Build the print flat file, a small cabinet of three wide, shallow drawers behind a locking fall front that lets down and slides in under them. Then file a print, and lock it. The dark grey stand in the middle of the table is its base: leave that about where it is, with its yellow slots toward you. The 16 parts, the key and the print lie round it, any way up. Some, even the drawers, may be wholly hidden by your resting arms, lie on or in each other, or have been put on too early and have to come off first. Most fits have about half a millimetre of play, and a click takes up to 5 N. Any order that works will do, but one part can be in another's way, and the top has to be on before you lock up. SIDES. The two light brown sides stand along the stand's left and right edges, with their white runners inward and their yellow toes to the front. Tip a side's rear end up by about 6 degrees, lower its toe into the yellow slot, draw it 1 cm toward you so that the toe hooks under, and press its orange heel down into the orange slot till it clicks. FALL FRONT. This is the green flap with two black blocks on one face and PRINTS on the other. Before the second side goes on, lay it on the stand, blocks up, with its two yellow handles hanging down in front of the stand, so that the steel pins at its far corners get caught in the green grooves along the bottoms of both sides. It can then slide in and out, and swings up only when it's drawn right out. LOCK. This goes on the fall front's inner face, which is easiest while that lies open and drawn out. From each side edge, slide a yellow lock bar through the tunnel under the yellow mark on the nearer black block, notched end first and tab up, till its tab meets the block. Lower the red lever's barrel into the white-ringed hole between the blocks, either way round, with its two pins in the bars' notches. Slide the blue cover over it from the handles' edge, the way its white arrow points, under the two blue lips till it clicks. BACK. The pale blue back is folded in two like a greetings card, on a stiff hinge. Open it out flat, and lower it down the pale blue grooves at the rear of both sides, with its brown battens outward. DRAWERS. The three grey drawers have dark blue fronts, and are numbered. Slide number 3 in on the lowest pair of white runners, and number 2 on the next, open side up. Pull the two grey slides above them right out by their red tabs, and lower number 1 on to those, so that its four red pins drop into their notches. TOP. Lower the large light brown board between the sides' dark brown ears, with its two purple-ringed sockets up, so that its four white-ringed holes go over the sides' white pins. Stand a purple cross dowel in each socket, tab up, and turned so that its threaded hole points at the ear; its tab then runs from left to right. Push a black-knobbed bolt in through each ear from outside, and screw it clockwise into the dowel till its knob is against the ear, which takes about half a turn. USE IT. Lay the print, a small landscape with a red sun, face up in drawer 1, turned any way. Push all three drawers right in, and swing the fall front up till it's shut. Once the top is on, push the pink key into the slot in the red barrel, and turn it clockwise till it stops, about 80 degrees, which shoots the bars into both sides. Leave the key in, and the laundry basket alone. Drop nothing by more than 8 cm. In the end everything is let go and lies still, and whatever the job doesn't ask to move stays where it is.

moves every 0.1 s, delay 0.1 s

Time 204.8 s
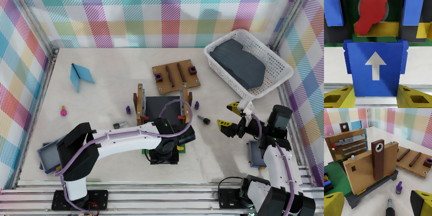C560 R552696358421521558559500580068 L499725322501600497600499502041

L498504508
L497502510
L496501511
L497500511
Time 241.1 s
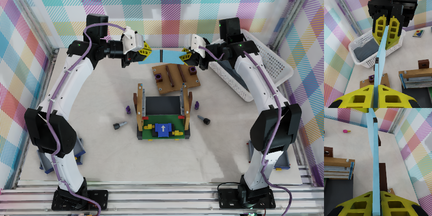C560 R514665400413543524508465593004 L489654397592535520507534406004

R499518486489487493497 L500520483488516504497
R499520481488491494497 L499521480487511503497
R500519478488494495497 L499521477486508502497
R500515481491495496496 L499517480489507501497
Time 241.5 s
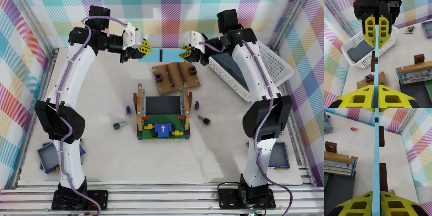C560 R513666401412546516499467594004 L488655397592538512499531405004

R500513485493495496496 L499516483491506501497
R501513487493496496496 L500516484492506501497
R501512488494496496496 L500515485493506500497
R501511489494497497496 L500514486493506500497
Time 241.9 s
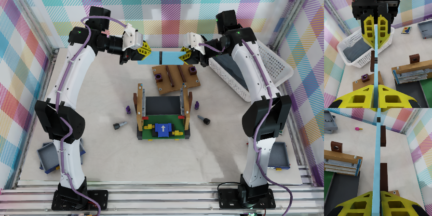C560 R513668399413547513497468595005 L488656396592539510498529404004

R501509491494499497496 L500512488494505500497
R501506493495500498496 L500509489495504500497
R501503496496500499495 L500506491497503500497
R501501498 L501503494
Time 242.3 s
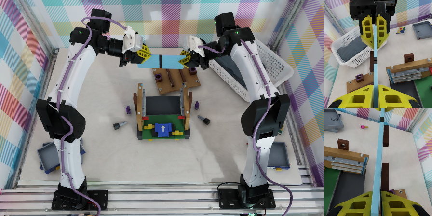C560 R513670397414549509494472596005 L488659394592539505495525403004

L501501496
R501498501 L501500497
R501498502
R501498502
